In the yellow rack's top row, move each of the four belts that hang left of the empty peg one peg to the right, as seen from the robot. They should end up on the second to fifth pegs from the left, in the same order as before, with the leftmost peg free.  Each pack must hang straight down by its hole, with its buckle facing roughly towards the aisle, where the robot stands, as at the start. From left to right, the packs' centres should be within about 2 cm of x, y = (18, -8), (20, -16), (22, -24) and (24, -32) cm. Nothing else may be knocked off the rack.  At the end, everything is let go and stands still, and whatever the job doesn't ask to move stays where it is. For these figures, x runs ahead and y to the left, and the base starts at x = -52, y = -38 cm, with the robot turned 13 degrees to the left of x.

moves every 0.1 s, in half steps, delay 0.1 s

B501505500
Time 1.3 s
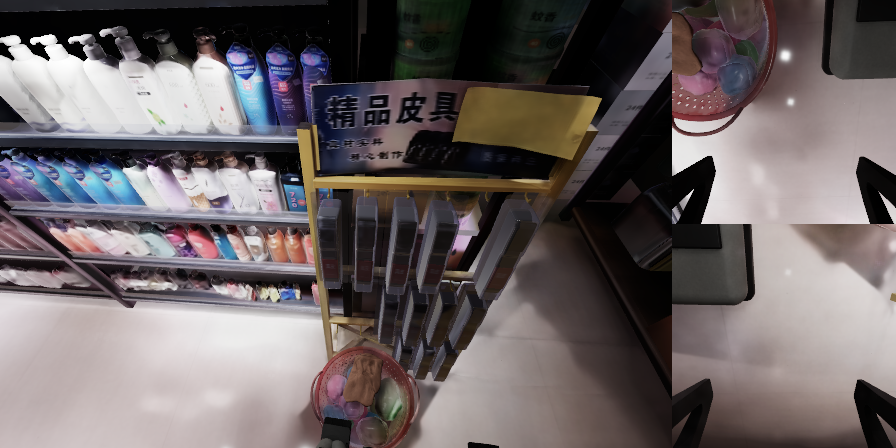C550 R576742248499600499511501599089e626655191 L491742260501600500486500401090e428656214

L504502496 B502510500
L504502496 B503514500
L502502496 B504518500
L502502496 B504519500
L504502496 B505519500
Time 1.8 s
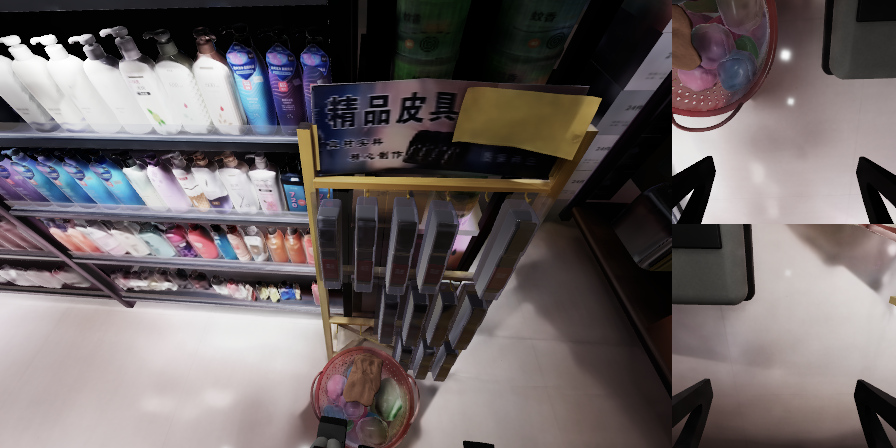C550 R572742249499600499511501599089e623655192 L488742261501600500486500401090e425656215

L502502498 B505519500
B505519500
B504519500
B504519500
B504519500
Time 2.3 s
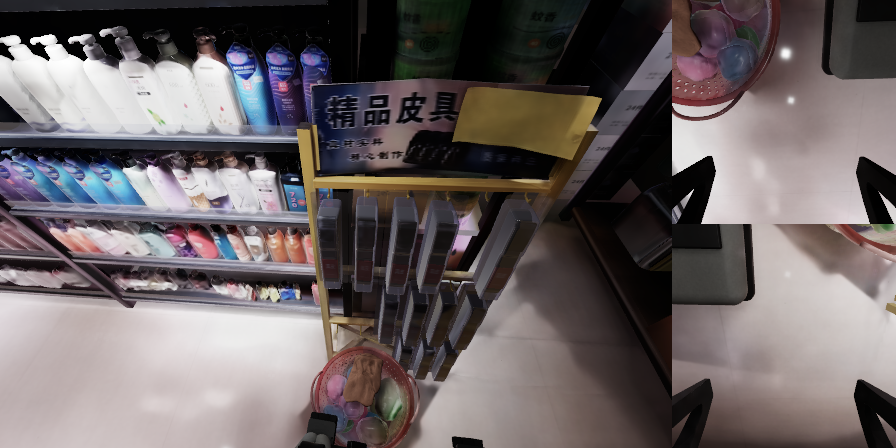C550 R566742251499600499511501599089e617655194 L482742263501600500486500401090e419656217

B504519500
B505519500
B505519500
B505519500
B504519500
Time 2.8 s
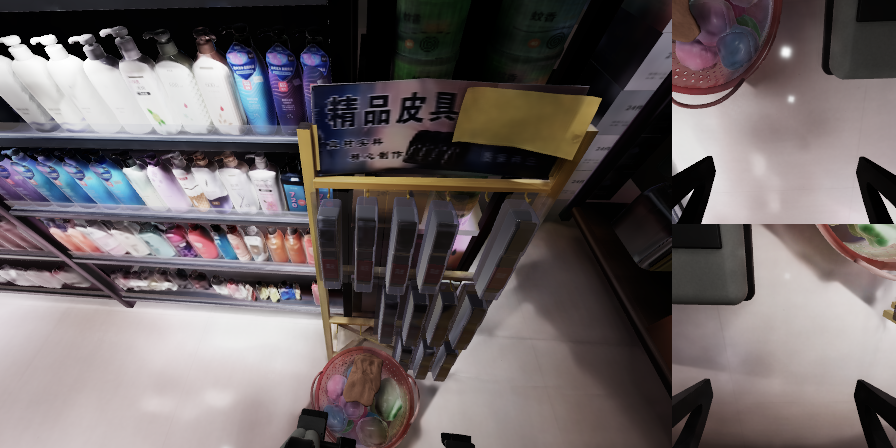C550 R560742252499600499511501599089e611655196 L476742265501600500486500401090e413656219

B504519500
B504519500
B504519500
B505519500
B505519500
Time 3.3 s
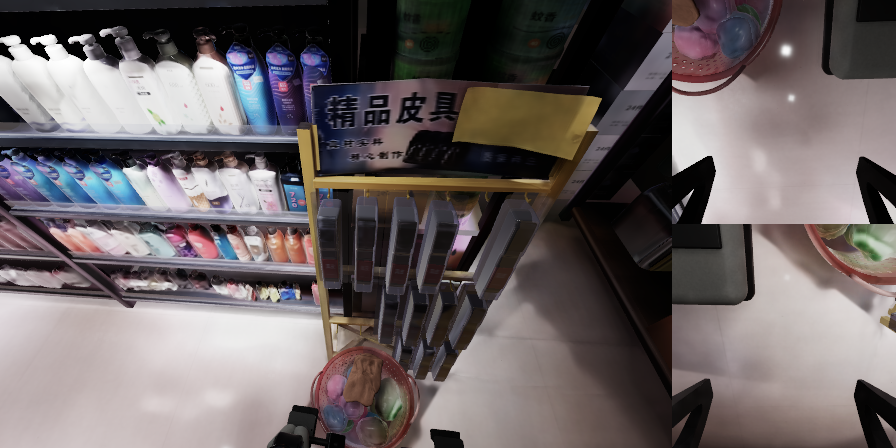C550 R554742254499600499511501599089e605655197 L470742266501600500486500401090e407656221

B505519500
B504519500
B504519500
B504519500
B504519500
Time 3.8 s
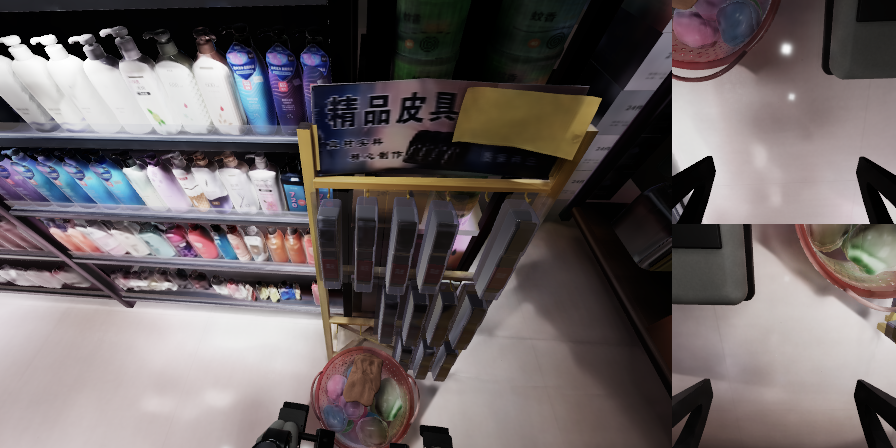C550 R548742256499600499511501599089e599655199 L464742268501600500486500401090e401656223

B505519500
B505519500
B505519500
B504519500
B504519500
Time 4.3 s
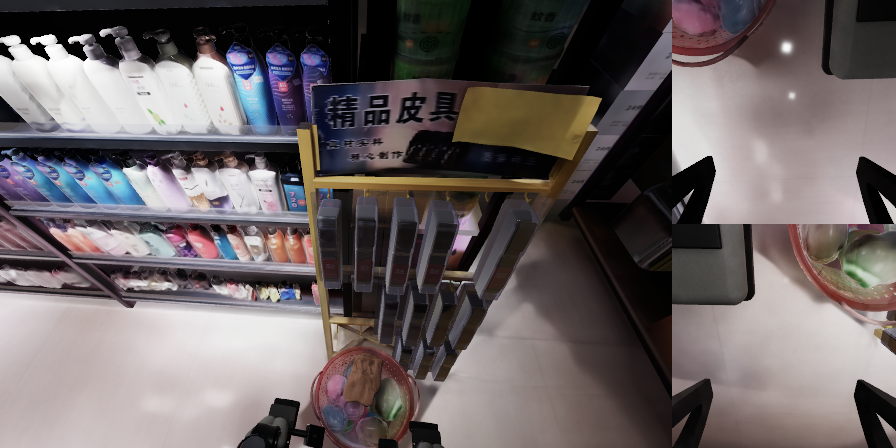C550 R542742258499600499511501599089e593655201 L458742270501600500486500401090e395656225

B504519500
B504519500
B505519500
B505519500
B505519500
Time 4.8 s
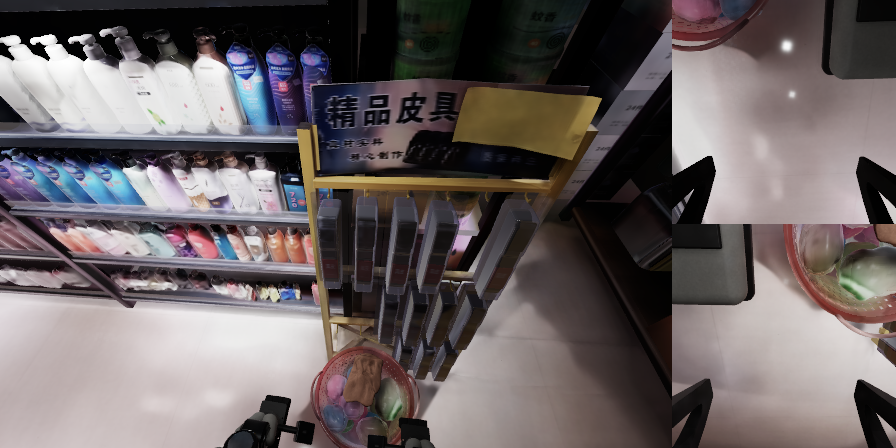C550 R536742260499600499511501599089e587655203 L452742272501600500486500401090e389656226

B504519500
B504519500
B504519500
B504519500
B505519500
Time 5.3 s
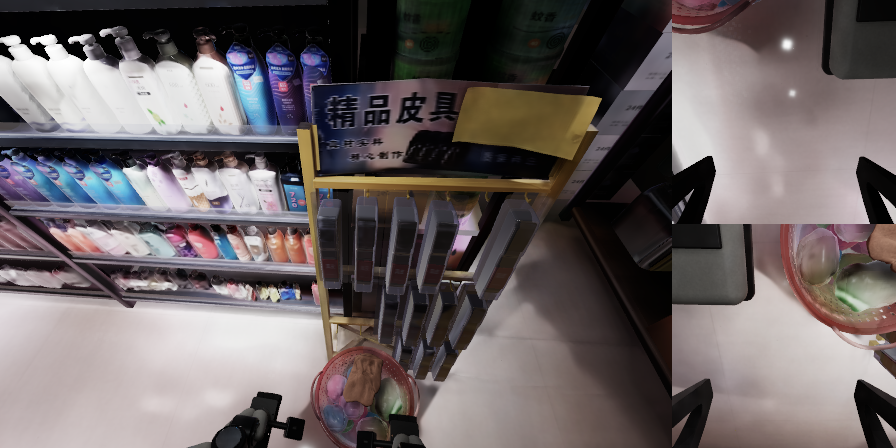C550 R530742262499600499511501599089e581655205 L445742274501600500486500401090e383656228

B505519500
B505519500
B504519500
B503515500
B502510500
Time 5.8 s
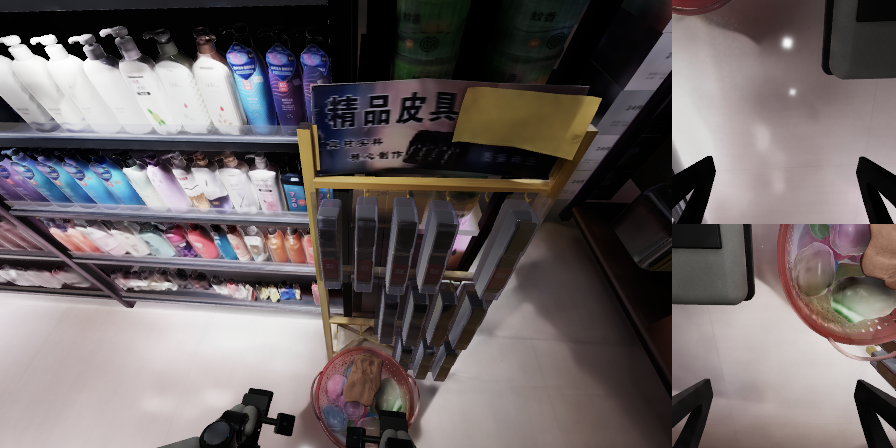C550 R524742264499600499511501599089e575655207 L439742276501600500486500401090e377656230

B502505500
hold
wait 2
R497498506502500502500e500502502
R489492523506500503500e499506506
R476482549515500508500e500512514
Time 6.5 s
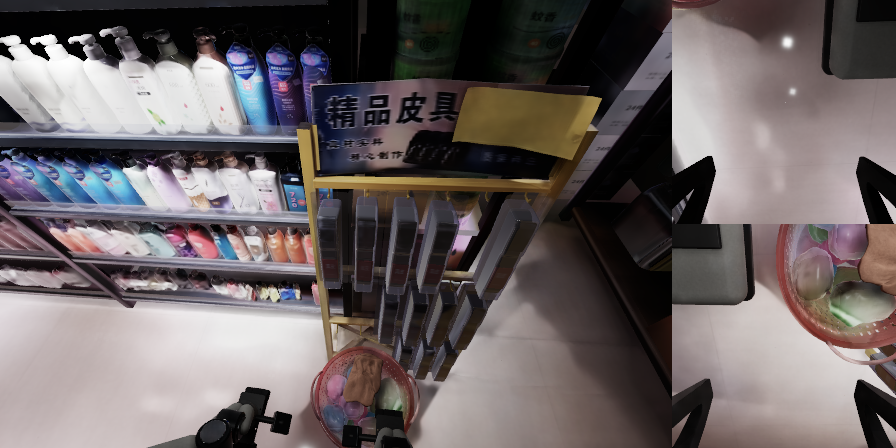C550 R522742265499600500511500599089e573656208 L438742277501600500486500401090e375656231

R460472571522502514500e499520522
R450462588526504519500e497526529
R442448603533504522500e496530533
R437430614537506526500e494534535
R431412619540508532500e492540539
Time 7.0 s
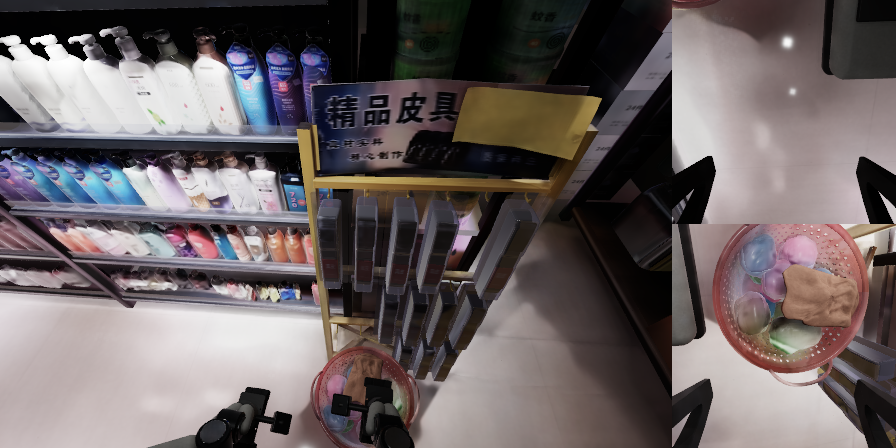C550 R512731287485596524516479596089e573661214 L438742277501600500486500401090e375656231

R432392621542510535500e490544539
R441378618543514539500e488548538
R453360612545518543500e486550536
R472348604546522547500e484554534
R492340589542526551500e481556530
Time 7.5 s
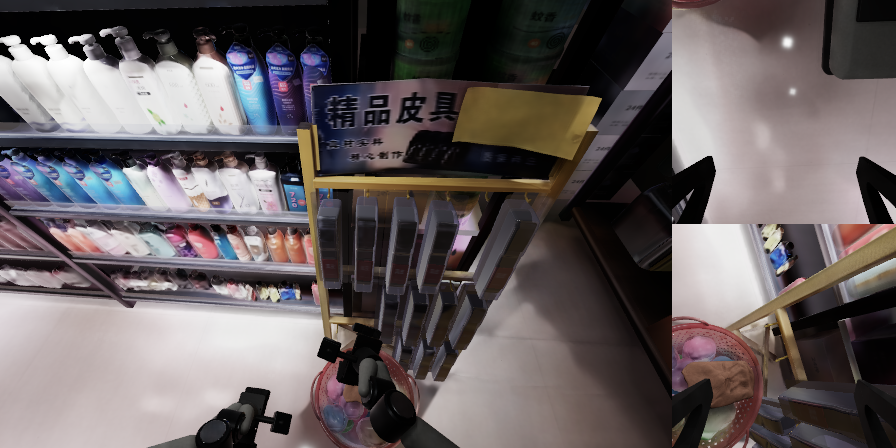C550 R499697317463569562540451578089e570671223 L438742277501600500486500401090e375656231

R521340578538528554500e481556526
R546344563537530554500e478554523
R572354548535534554500e478556519
R590370532530534553500e478554515
R607388518526534553500e477552511
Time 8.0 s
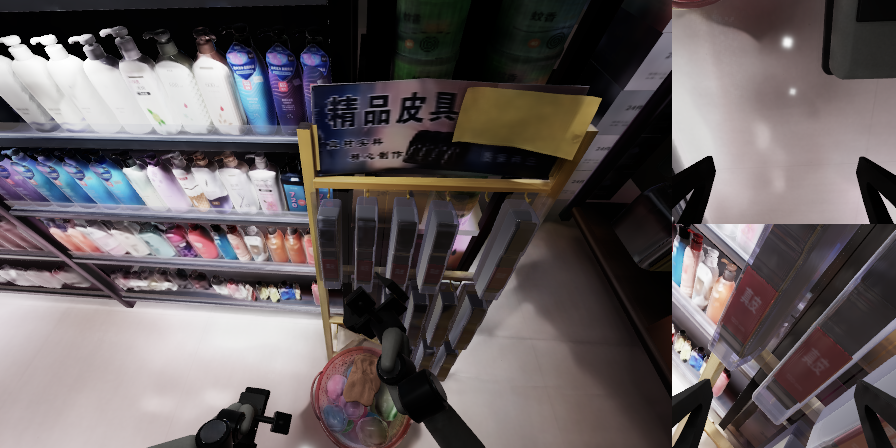C550 R511655334464524590579456543089e566683229 L438742277501600500486500401090e375656231

R616410507522532550500e477548509
R618432496519530546500e478546505
R616452491515528543500e480540502
R605468486513526539500e482536502
R587482486510520531500e484528500
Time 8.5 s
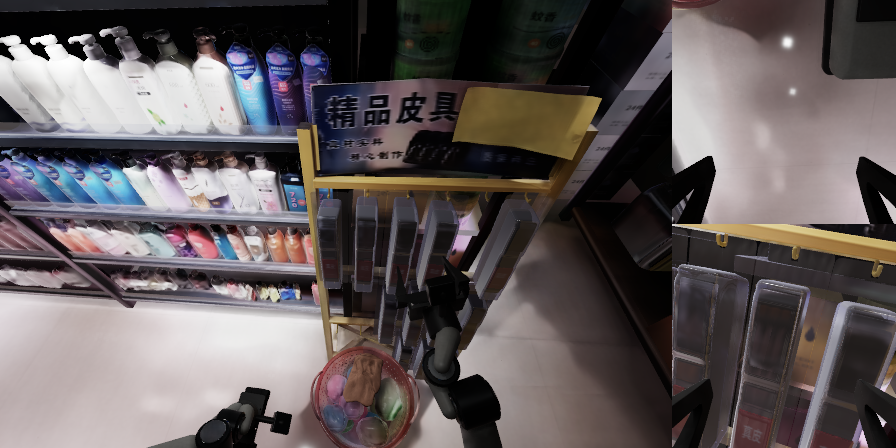C550 R540634333487495599598487512089e561693230 L438742277501600500486500401090e375656231

R563492487507514521500e488522499
R539500493502508514500e492514499
R518502498501504508500e496506500
R508502499
R504504500
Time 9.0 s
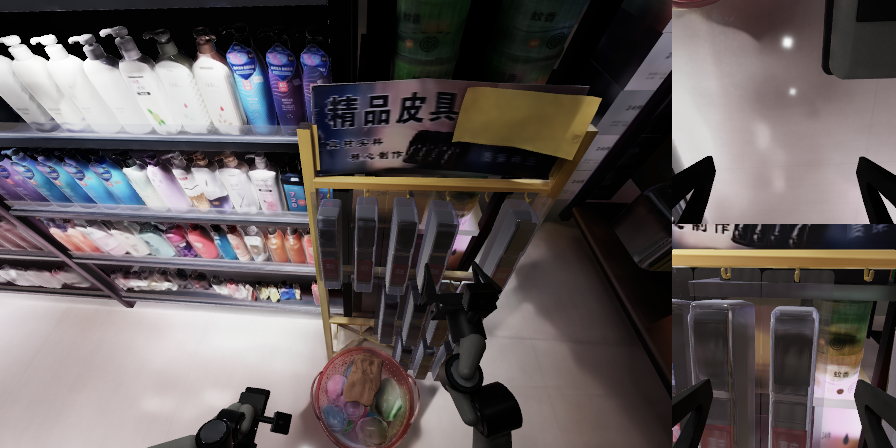C550 R551632331497490599600500503089e559697230 L438742277501600500486500401090e375656231

R504502500
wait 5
R499494530500508500491
R499488559500514500491
R489488546500508498489
R494480537502508498495e461492543
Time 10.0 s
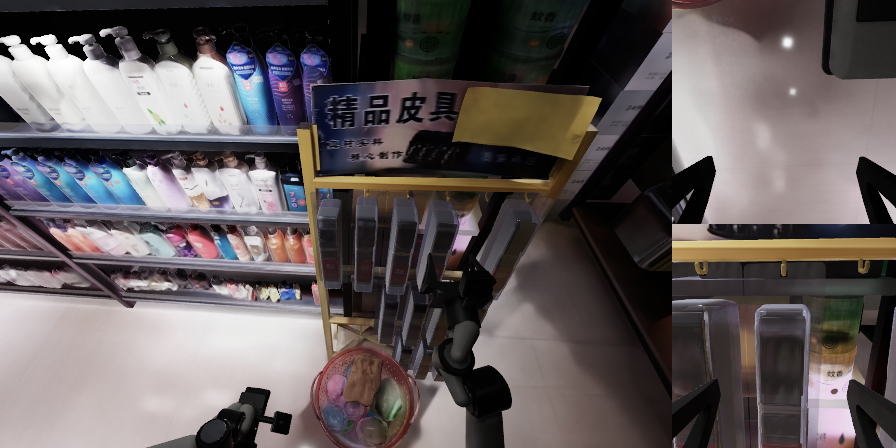C550 R552633338503491600600502497078e557695234 L438742277501600500486500401090e375656231

R499486546502510498500e451494546
R489496544
R486496534
R496490531e472492523
R492496531e465496526
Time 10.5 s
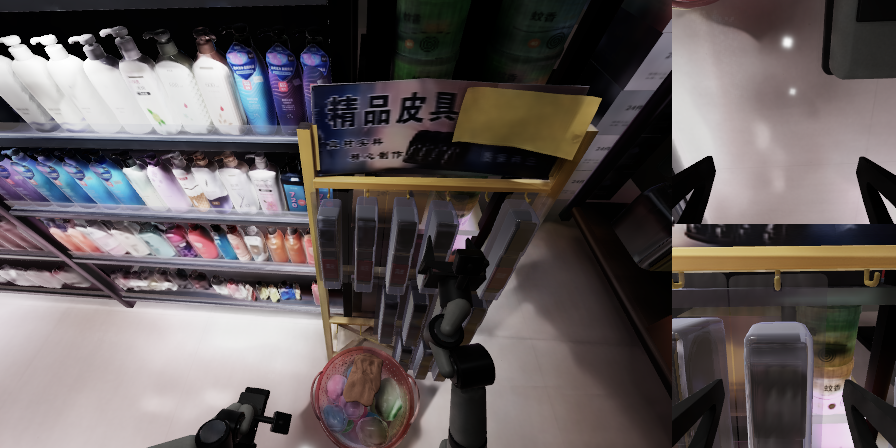C550 R553631347509490599600501491074e550693241 L438742277501600500486500401090e375656231

R489498525
R496494515
R493492513
R493492513e476500515
R491496513e472502517
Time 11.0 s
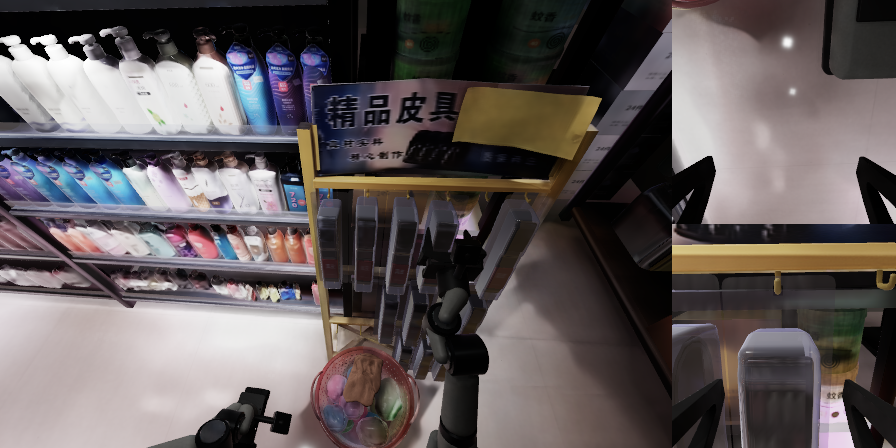C550 R553631352509490599600501491074e546692244 L438742277501600500486500401090e375656231

R491498511
R499498510
R499496510
R497492508
R494492505500500498491e485498510
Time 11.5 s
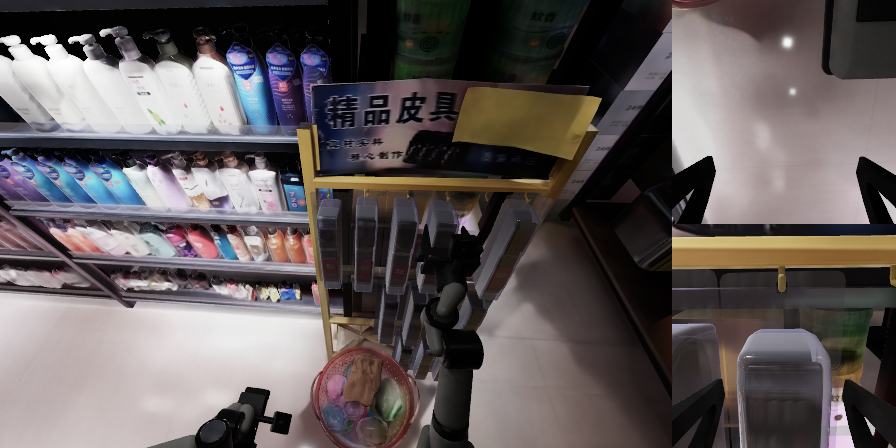C550 R553631354509490599600501492074e542692246 L438742277501600500486500401090e375656231

R494494501500500498491e485500508
R492494499500498500482
R496494498502498498482
R496494498502500498482
R496496498500500498482
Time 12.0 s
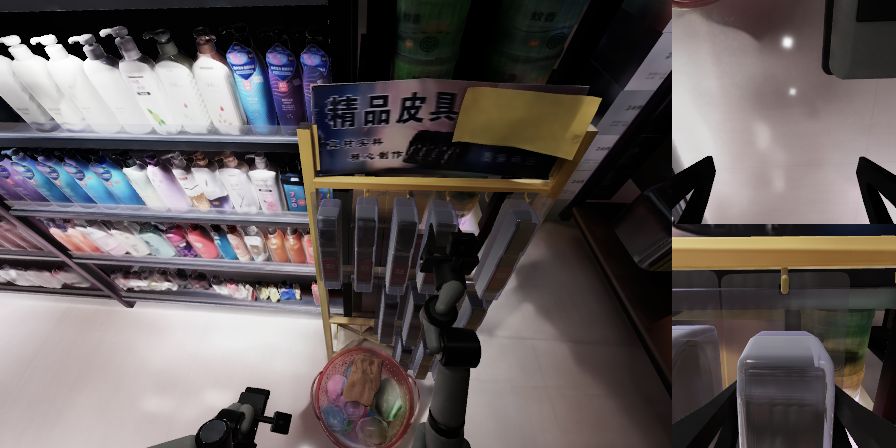C550 R553631355508491599600501492049e541692247 L438742277501600500486500401090e375656231

R498496498500500498491
R498494498502500500491
R496494498502500500491
R498496500
R498496500
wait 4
R502494496
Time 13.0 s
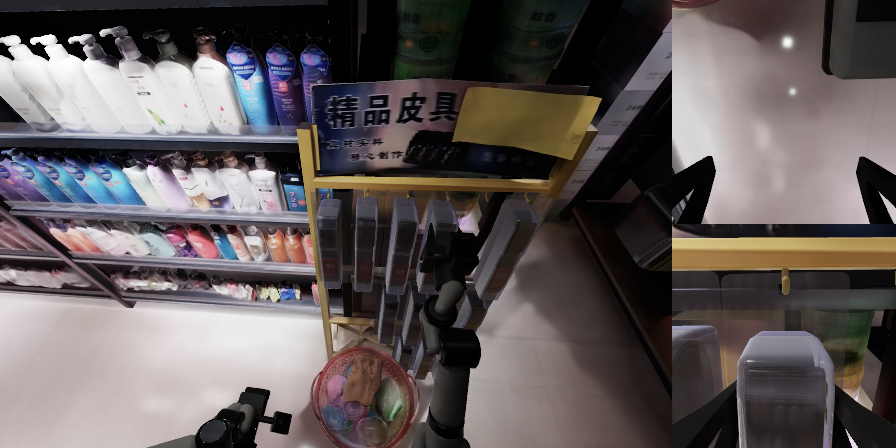C550 R552631355509491599600501491049e540692247 L438742277501600500486500401090e375656231

R501494492
R501486492
R504478496
R506478497
R508482497
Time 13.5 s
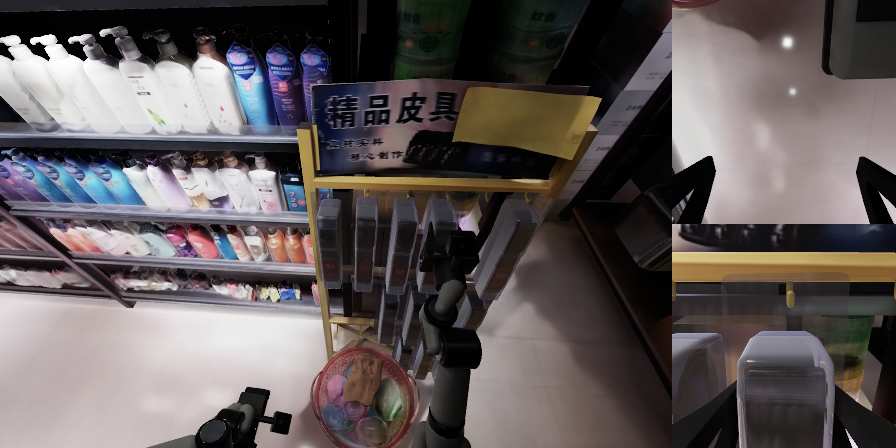C550 R552629354508491599600500492049e540691248 L438742277501600500486500401090e375656231

R505480491e489496507
R505478487e487498508
R501476478
R501474470
R510478465504500500490
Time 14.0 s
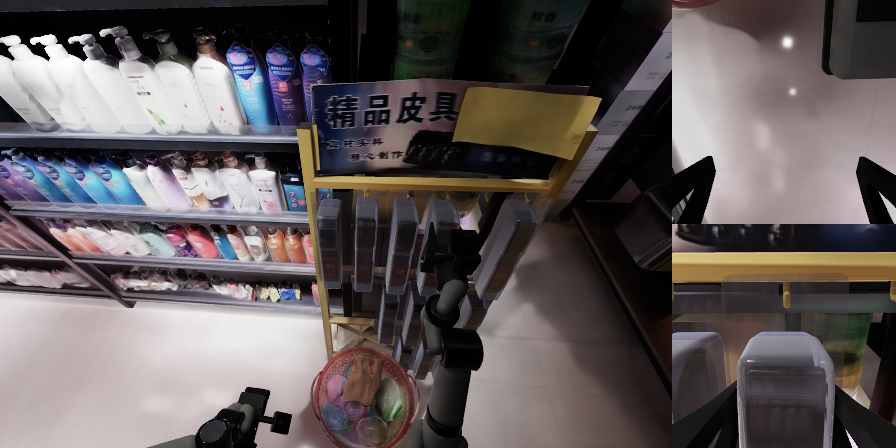C550 R552628353509493599600501491049e539690249 L438742277501600500486500401090e375656231

R520486463500500500490
R543510475494500501490
R560518481492500501490
R547518489494502501490
R540518497
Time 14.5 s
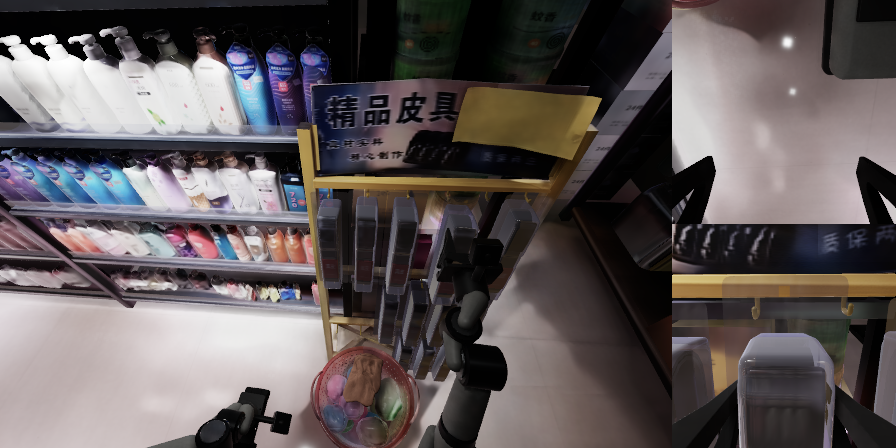C550 R559625346509492599600501491049e543691247 L438742277501600500486500401090e375656231

R537518504
R547516503
R540514499496500500490
R529512503
R525508503
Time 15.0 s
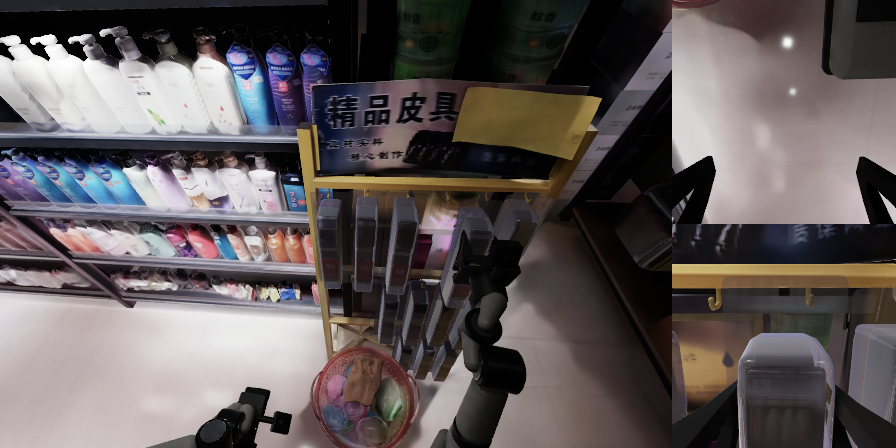C550 R567627346508494599600500492049e546690245 L438742277501600500486500401090e375656231

R523506503
R520502502
R518500500
R516500500
R512500503
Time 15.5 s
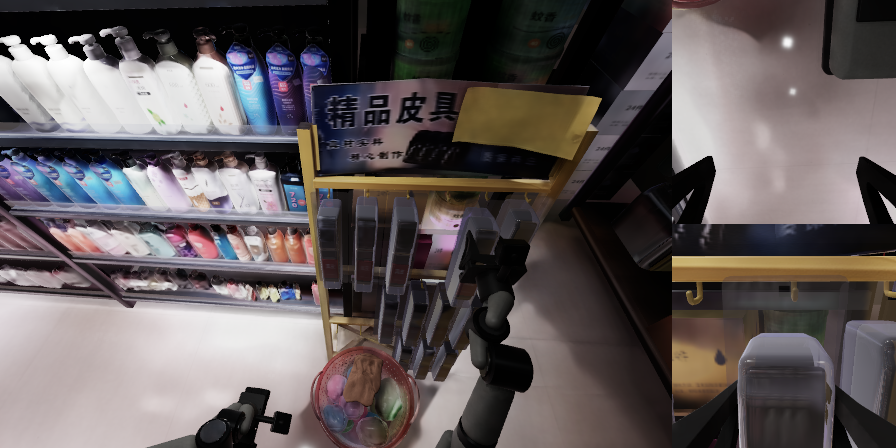C550 R570628347508494600600501492049e548689244 L438742277501600500486500401090e375656231

R511500507
R511502507
R506502503
R504504500
R504502500
